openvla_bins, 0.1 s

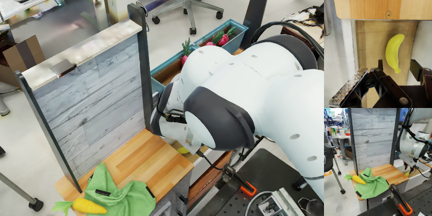R 110 123 1103, -3 51 86, -73 -60 33, 50. Camera 910, 0 -65 -76

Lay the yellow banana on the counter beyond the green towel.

128 131 133 128 128 127 149
